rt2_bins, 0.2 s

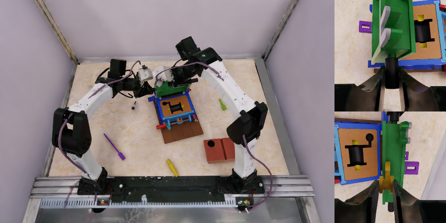R 383 -31 244, 20 56 -80, 89 25 39, 19. L 403 81 166, 26 -85 -47, -97 -24 -11, 19. Camera -159 -17 945, 49 3 -87, 0 -100 -3

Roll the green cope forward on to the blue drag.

0 128 128 128 128 128 128 255 128 128 128 128 128 128 201
